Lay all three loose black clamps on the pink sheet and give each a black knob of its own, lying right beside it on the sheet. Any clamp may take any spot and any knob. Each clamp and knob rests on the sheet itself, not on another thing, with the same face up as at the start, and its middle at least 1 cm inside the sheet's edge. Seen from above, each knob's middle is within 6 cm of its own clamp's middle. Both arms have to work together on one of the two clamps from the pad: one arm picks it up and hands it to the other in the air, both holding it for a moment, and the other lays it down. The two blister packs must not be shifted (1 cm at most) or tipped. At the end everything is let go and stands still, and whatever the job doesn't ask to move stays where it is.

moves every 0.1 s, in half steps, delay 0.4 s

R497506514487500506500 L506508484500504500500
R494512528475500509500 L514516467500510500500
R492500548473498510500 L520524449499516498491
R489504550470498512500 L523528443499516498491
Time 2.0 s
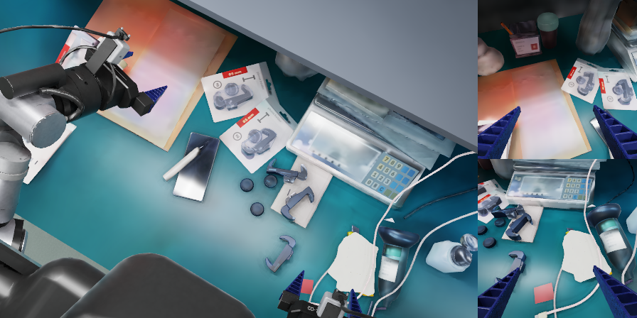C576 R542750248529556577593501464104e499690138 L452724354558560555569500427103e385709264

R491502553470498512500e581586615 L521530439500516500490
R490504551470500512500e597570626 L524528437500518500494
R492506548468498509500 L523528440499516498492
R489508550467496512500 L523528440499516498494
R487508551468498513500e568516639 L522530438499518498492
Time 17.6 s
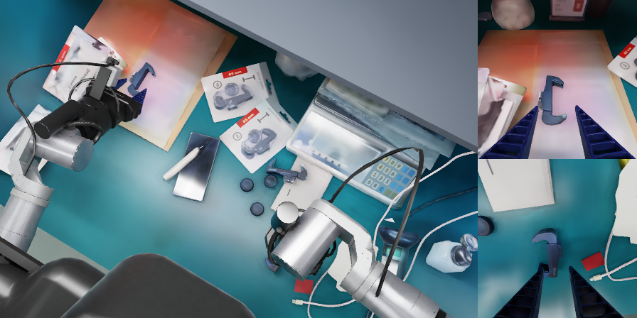C576 R523763261500600500580500440037e568676219 L437762363539557572588500452053e388713251

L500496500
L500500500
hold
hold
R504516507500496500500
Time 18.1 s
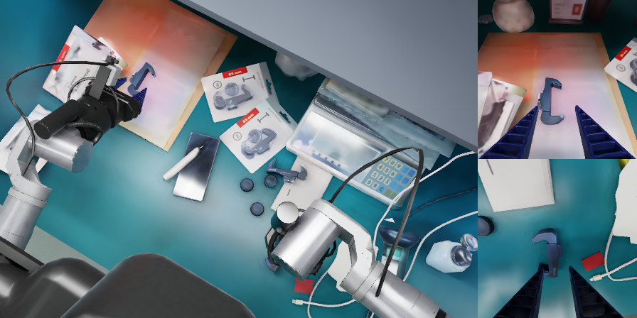C576 R523763261500600500580500440037e568676219 L438759362539557572588500452053e387712251

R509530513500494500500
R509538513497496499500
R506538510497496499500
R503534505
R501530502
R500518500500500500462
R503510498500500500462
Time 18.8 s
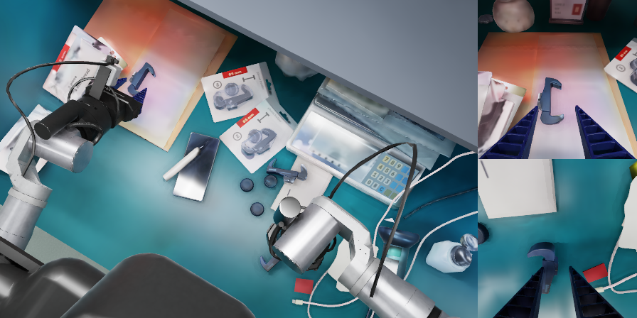C576 R524769263500600500582500443037e567678220 L438759362539557572588500452053e387712251

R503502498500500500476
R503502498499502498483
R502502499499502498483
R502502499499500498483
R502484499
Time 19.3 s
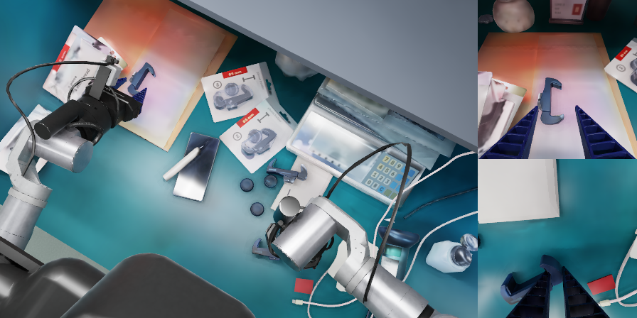C576 R524774263500600500582500443018e565681221 L438759362539557572588500452053e387712251

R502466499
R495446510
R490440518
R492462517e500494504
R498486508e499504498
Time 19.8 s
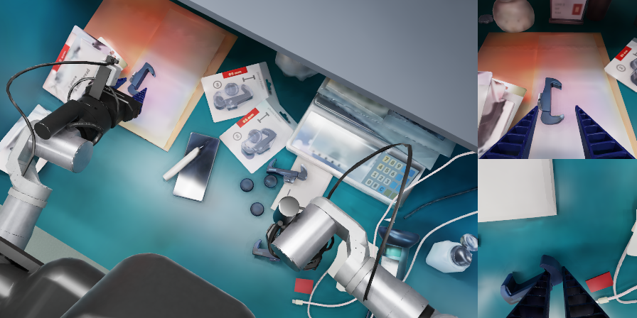C576 R524772263500600499582499443018e565680221 L438759362539557572588500452053e387712251

R496498500
R497498502
R497498502
R497498502
hold
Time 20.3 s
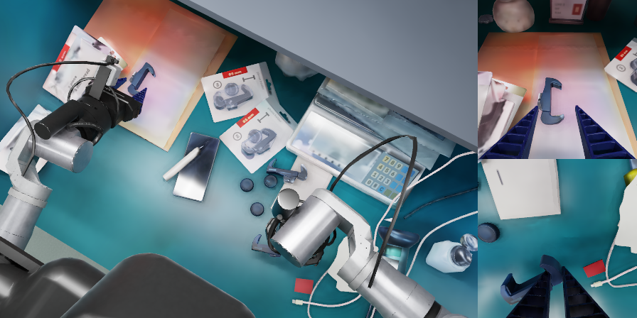C576 R523764265501600499582499443018e566677222 L438759362539557572588500452053e387712251

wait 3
R488498515500496500490 L510496482500508500500
R478496528 L520494464502516499500
R473496539500494500490 L528492447502522499500
R475496542500494500490 L532494439500526500500
R471496544502494499490 L534492438500528500500
R471496544502494499490 L533492436502528499500
R471496544500492500490 L534492435502528499500
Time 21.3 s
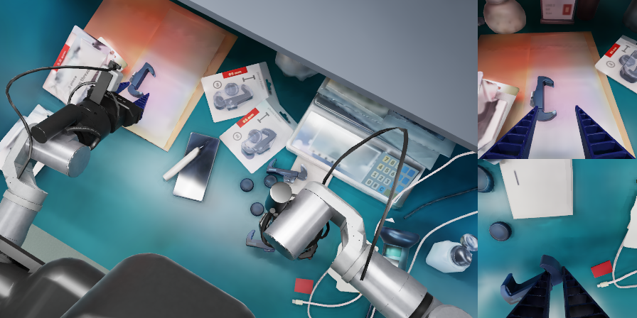C576 R520763268500600500584500445018e563678226 L440759357545557569584500446053e383710250

R473496543499494498490 L534492435500528500500
R471496544500494500490 L534490435499528498500
R471496544500494500490 L534490435499526498500
R473496546502494499490 L534492435502526499500
R471494544502494499490e453504530 L536492434502528499500
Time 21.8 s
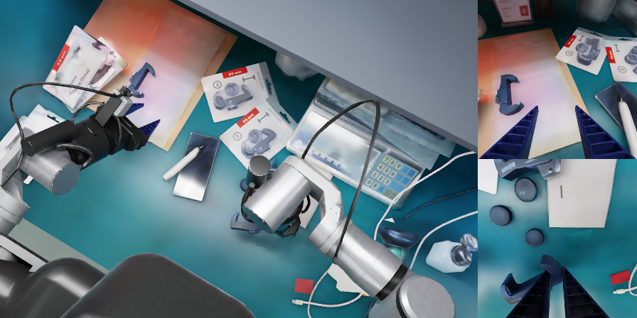C576 R511762279500600500587500451018e555678236 L449757342560556556568500427053e373703248

R471494544500494500490e450502530 L533492433500528500500
R470496545500494500490 L534490435500528500500
R473496546499494498490 L536490434501528497500
R473496543500496500490 L536492437501528497500
R485498529 L520494461500516500500
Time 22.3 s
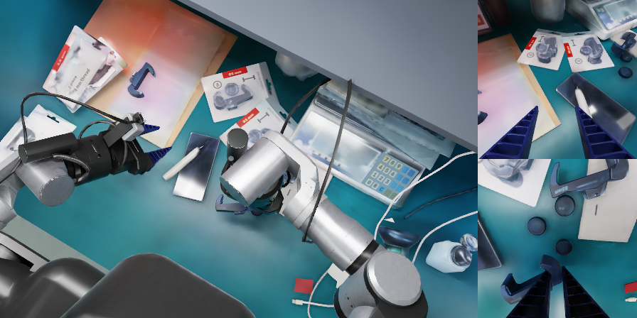C576 R503760290500600500591500458018e544678244 L458755326573556540549500413053e365696250

R491498520500498500490 L520492468500514500500
R490498518 L521492463502516499500
R489498519 L521494463501516497500
R494500513502500499490 L516494473499510498500
R498500508e494484509 L513494480500508500500
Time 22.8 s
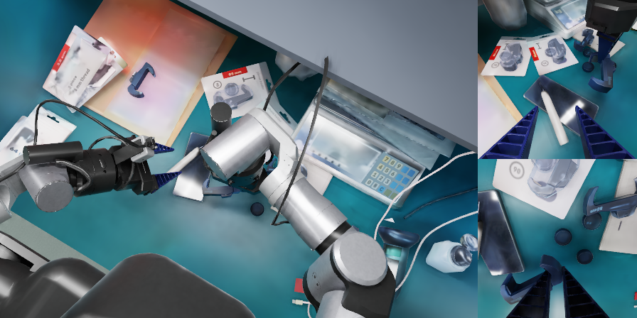C576 R496760299500600500593500463018e533676251 L464753312580555525530500405053e361691255

R502500503e498484508 L514494481502510499500
R510500505 L511494484502508499500
R507500503 L509496487500506500500
R504500502 L509496487
L509496487499506498500
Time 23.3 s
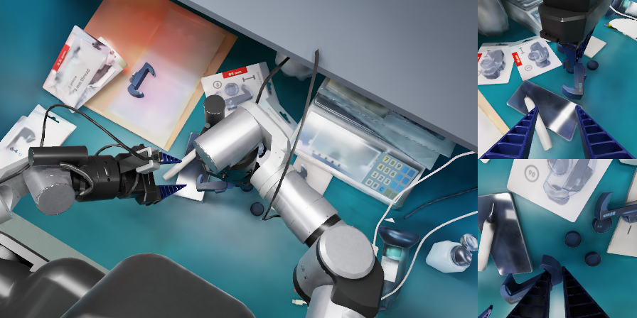C576 R493759302499600500593501464018e529675253 L468753305582555517520500402053e361690257

L509496487499506498500
L506498491500506500500
L505498492
Re500488504 L502498496
Re500488504
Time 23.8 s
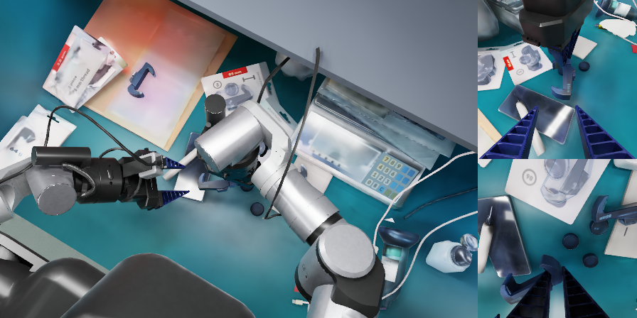C576 R494759302500600500593500464018e530674253 L470752302583554512515499401053e361689258

R506500501 L502498496
L502498496
L502498496
hold
hold
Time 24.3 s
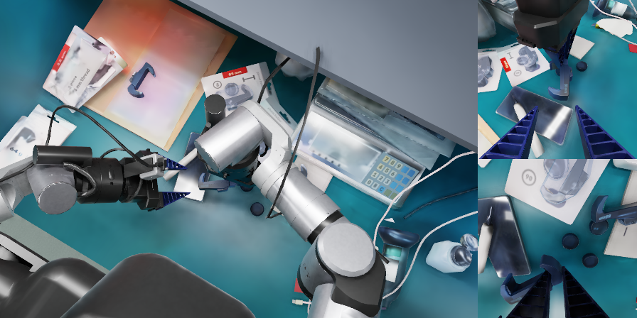C576 R495759302500600501593500464018e530672254 L470752301583555511514500401053e361689259

hold
hold
hold
L517508501
L533516503
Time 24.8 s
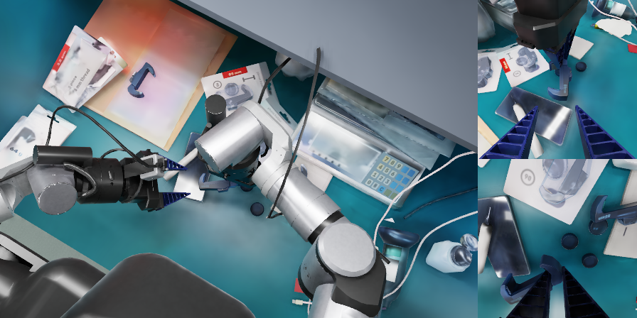C576 R495759302500600500593500464018e530672254 L471752301583554511513500401053e361690259

L527512504
L519510504
L519512504
L521512503502502499500
L518510505
L510506505
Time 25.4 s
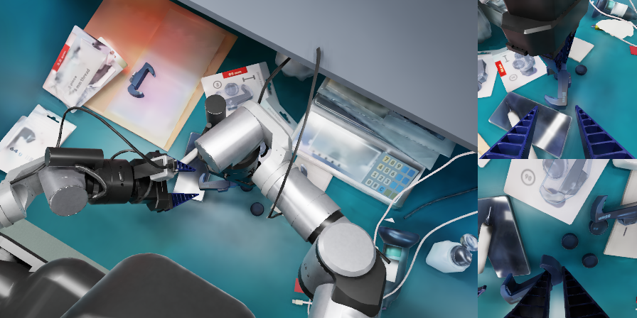C576 R495759302500600500593500464018e530672254 L475754301583554511513499401053e364694259

L508504505
L509508504
L509508504
L509508504
L509508504
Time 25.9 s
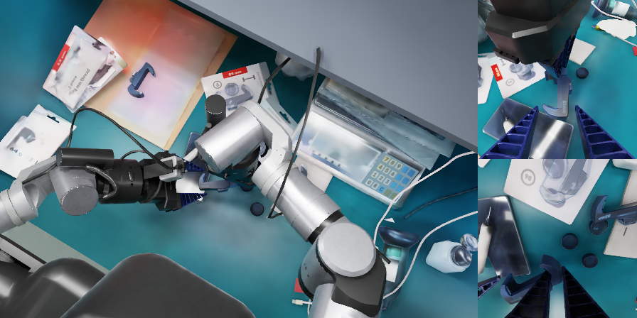C576 R495759302500600500593500464018e530672254 L479756301584554510512500401053e368697260

L507504503
L502502503498500501460
L500502504500500500460
L499502506500500500460
L499500503500500500463
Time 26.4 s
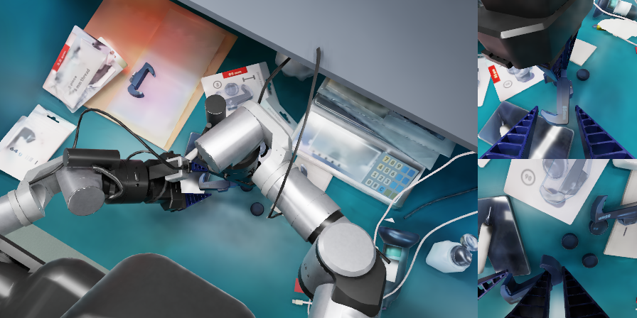C576 R495759302500600500593500464018e530672254 L482757301584554510512500401053e370699261

L499500503501498502463
L499500503501498502464
hold
hold
hold
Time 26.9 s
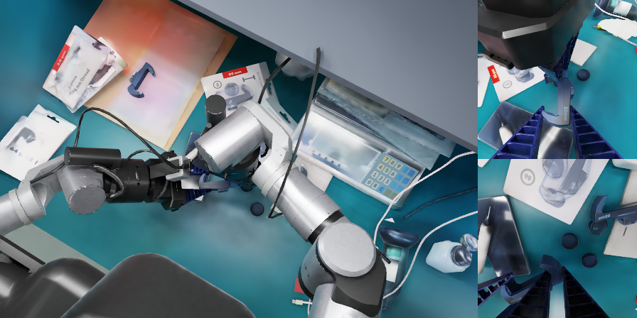C576 R495759302500600501593500464018e530672254 L482757302583554510512500401037e370699261

hold
R499500498498500501519
R499500498498500501519
R500500500499500498516
hold
R504480500
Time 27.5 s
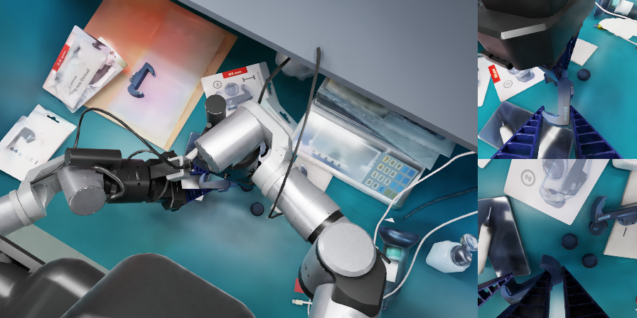C576 R495759302500600501593500464019e530672254 L482757302583554510512500401037e370700261

R510460496
R521458482
R533470462
R540484448500498500509 L487502513500490500490
R541490445501498502509 L474502526500480500490
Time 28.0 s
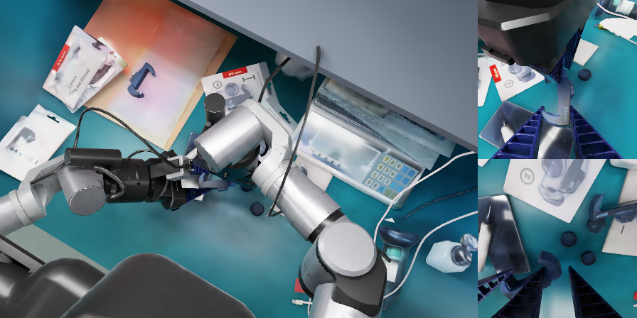C576 R495757301500600500593499463036e532671253 L482757302583554511513500401037e370700260

R543492444498498501510 L464500540499472498490
R543492444498498501506 L459498548501466497490
R541492445500500500508 L455500552502464499490
R543492444500500500505 L454500551500464500490
R543492444500498500508 L454500551500464500490
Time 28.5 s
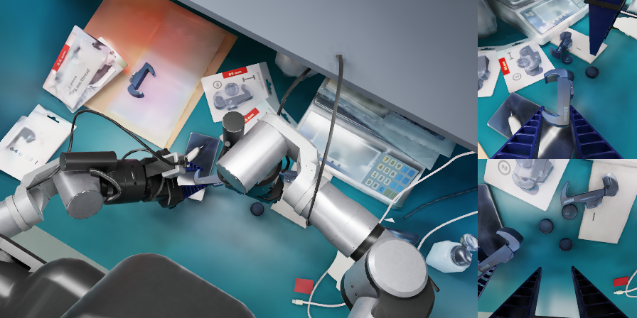C576 R505751291500600500593500463045e547669247 L478758306582555518522500402037e370700256

R543492444500498500505 L454500551500464500490
R541492445500500500508 L454500551500464500490
R541492445501500502505 L454498551502464499490
R541492445501500502508 L453498549502464499490
R541492445500500500506 L453500549500464500490
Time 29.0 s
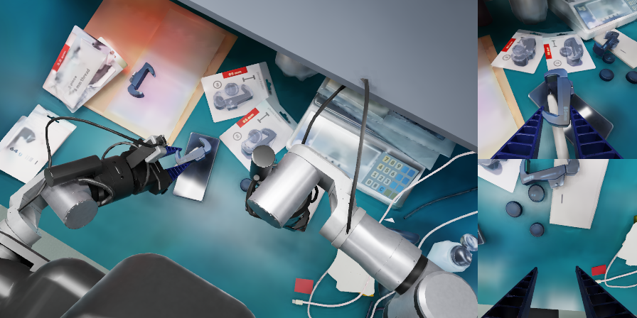C576 R516749277501600500593499464056e561667236 L467759318572555543552500415037e374704241

R542492447498498501508 L454500551500466500490
R542492447498498501505 L457500551502466499490e541516490
R544492446500500500508e528490432 L461516544500470500490e529512501
R541492445500500500506e526490429 L470530536500476500490
R543492444500500500508 L485538521500486500490
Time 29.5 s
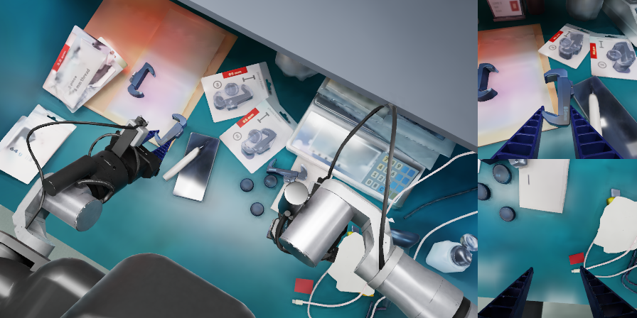C576 R527746263500600500593500464068e571663222 L455760331554555564577500436037e386709229

R542490447501500502505 L495540508
R543492444500500500508 L499534503e477496520
R544492446500500500506 L503526501e471494521
R535494454500500500506 L503512501501504502516
R528494463 L503504501502502499516
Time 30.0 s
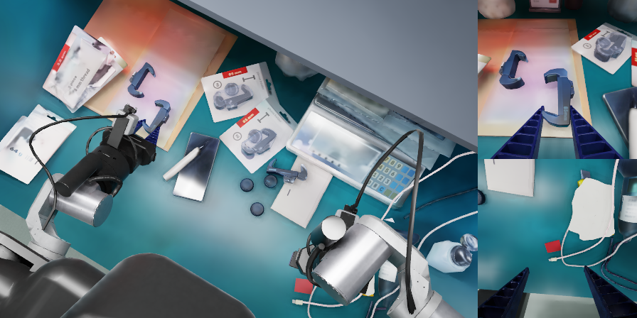C576 R539744250500600500593500464080e578659205 L447766339540555574588500453037e394713228

R513498480 L501498502502500499514
R506500494
L500482500e479494508
L500468500e471490511
L503470501
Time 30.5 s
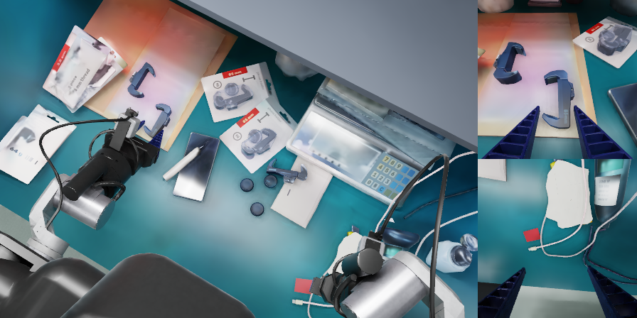C576 R548743238501600500593500464089e580651191 L447770339540554574588500453050e391712231

L506478498
L506480498
L506478498
L504482500e485494510
L504486500e481494512
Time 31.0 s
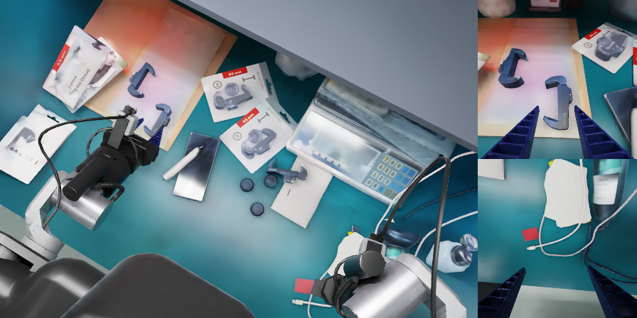C576 R548743238500600500593500464089e580651190 L447766339540554574588500453051e387711232

L504488500
L506488498
L504486500
L504490500
L503494501e489496509
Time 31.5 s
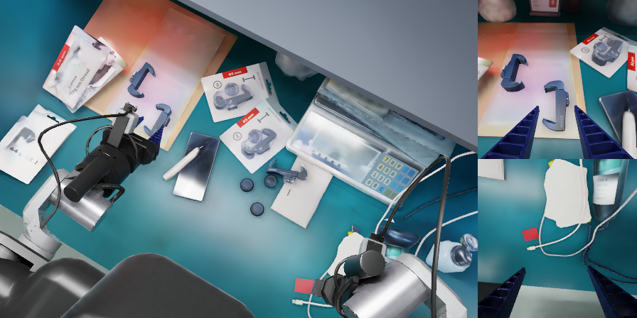C576 R548743238500600500593500464089e580651190 L448762339540554574588500453051e385710233

Le489496509
hold
hold
hold
hold
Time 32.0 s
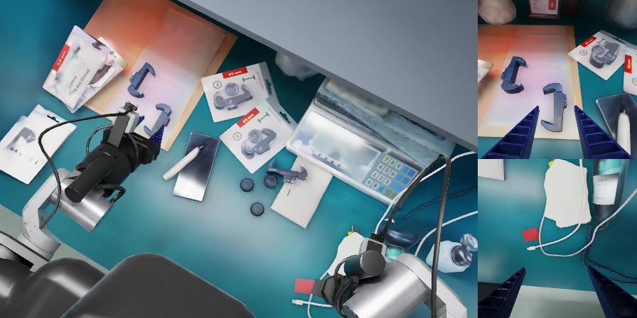C576 R548743238500600500593500464089e580651190 L449760339540554574588499453051e384710234

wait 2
L519500493498510504500
L540500484495520508500
L559498477496528509500
L568498473495532510500
L570500472495534510500
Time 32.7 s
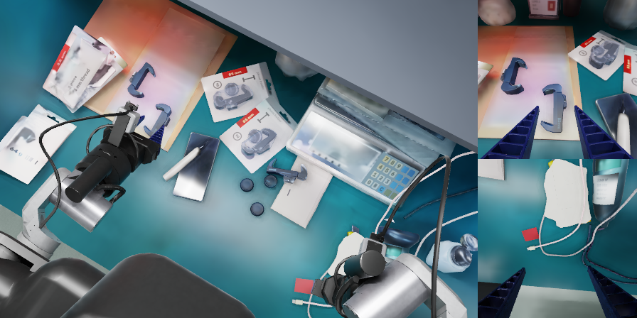C576 R548743238500600500593500464089e580651190 L450760338540555573588500452051e383709236

L569498475496534512500
L568500473496532512500
L568498473496532512500
L567502471494534513500
L568502473496534512500
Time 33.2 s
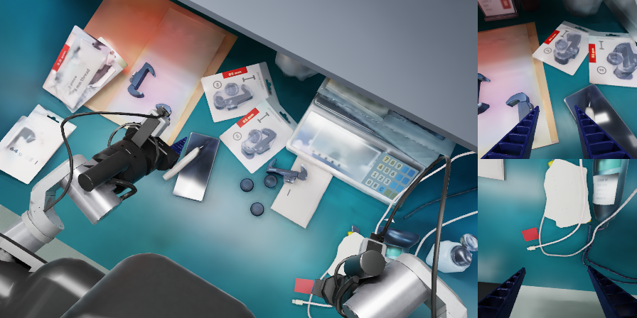C576 R548743238500600500593500464089e580651190 L465760332552562558572504431051e380708249

L568502476496532512500
L567502474494532513500
L566500477496532512500
L566502477496532512500
L565502475494532513496
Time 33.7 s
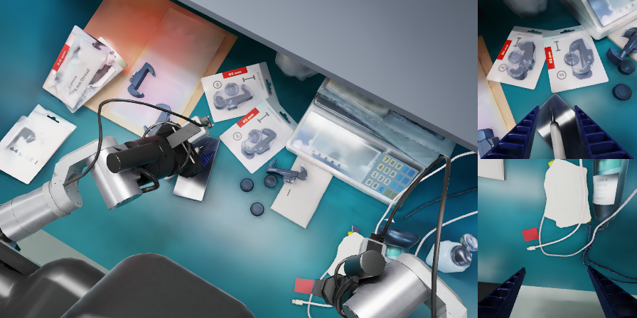C576 R548743238500600500593500464089e580651190 L482760324560571538548507412051e385708267

L569500475495532510500
L569500475495532510500
L565504475494532513500
L539502487497518507500
L533502488499514506500
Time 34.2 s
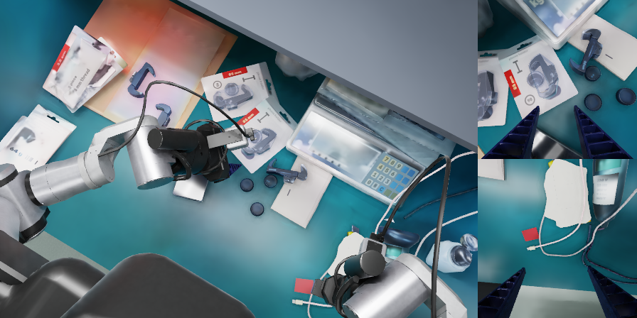C576 R548743238500600500593500464089e580651190 L499760317560579517519506402049e398706283

L535504485495518508500
L540500484497518507500
L525502494499512506500
L521504489498510504500
L519502493498508504500
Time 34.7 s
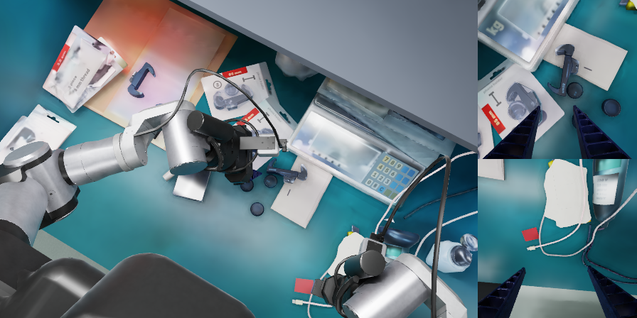C576 R548743238500600500593500464089e580651190 L512760312555583501497504400048e412703291

L516502492498508504500
L514502496499506503500
L513502494499506503500
L512502492497506502500
L511502495497504502500
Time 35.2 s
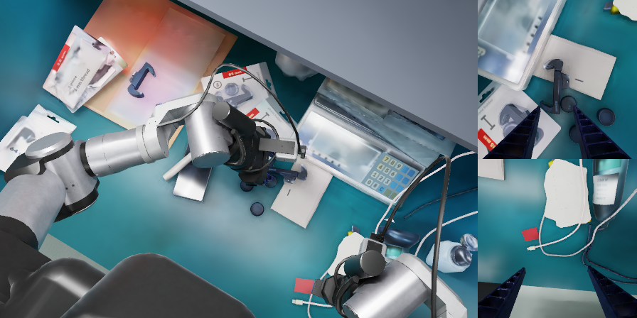C576 R548743238500600500593500464089e580651190 L518760310552585494486502401048e421700294

L510504496499504503500
L507502496
L502502496
hold
hold
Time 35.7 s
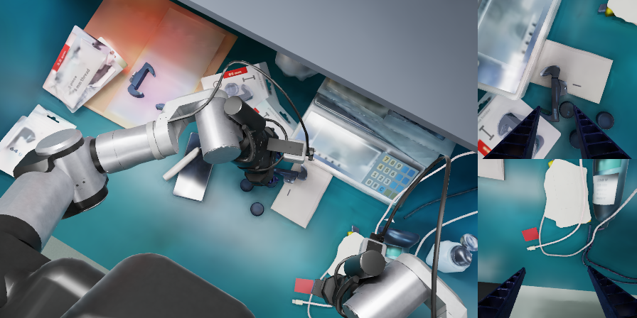C576 R548743238500600500593500464089e580651190 L521760309550586491482500402048e426699295

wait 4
L516514495500500500495
L529528489500498500495
L530534491
L525536494500496500500
L518534498
L511532498
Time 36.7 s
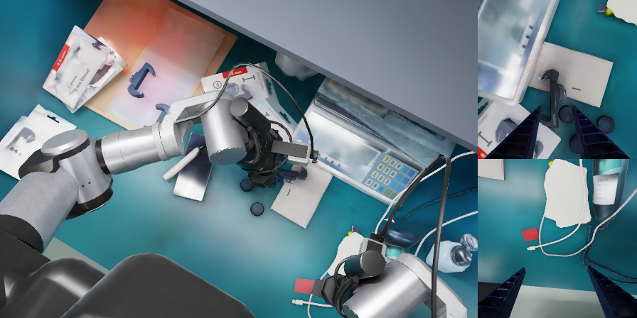C576 R548743238500600500593500464089e580651190 L524762307549587491481500402045e428699294

L504518502500500500460
L501506502500500500460
L501500502500500500470e499490513
L501500502500500500474e499488513
L499500506500500500474
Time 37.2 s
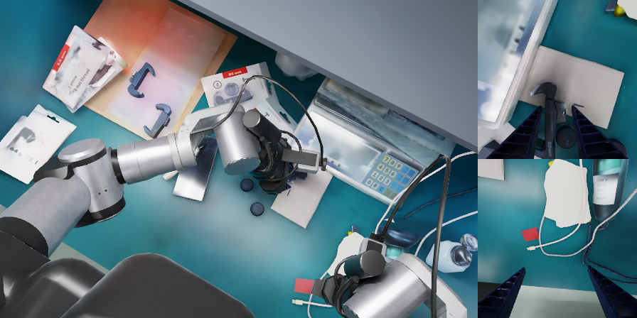C576 R548743238500600500593500464089e580651190 L528770306549587491482500402036e434700291

L499500506500498500474
L498482501
L501460497
L498440508
L495432515
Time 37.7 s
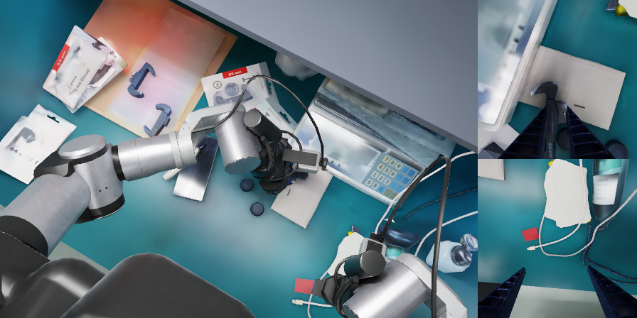C576 R548743238500600500593500464089e580651190 L529770306549587491482500402026e434699293

L496456512
L502482503
hold
hold
hold
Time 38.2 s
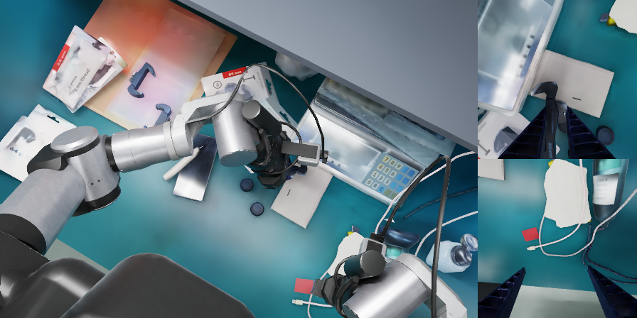C576 R548743238500600500593500464089e580651190 L527760307549587491483499401026e432696296

L486498516500492500490
L476498532502484499490
L463502545502478499490
L459502548500474500490
L456500554500472500490
L457500551499474498490
